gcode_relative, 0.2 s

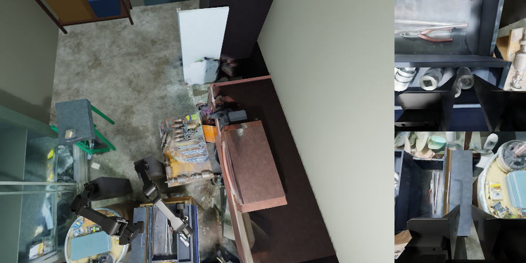R 373 39 287, 38 -16 -91, -33 -94 2, 20. L 433 337 151, -3 -2 -100, -93 36 2, 26. Camera 292 529 1458, -28 12 -95, 41 91 0

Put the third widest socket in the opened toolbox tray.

T1 G91 G1 X0.0 Y0.0 Z0.0 A0.0 B0.0 C0.0 S20.2
T2 G91 G1 X-0.6 Y0.5 Z-2.1 A0.0 B0.0 C0.0 S0.0
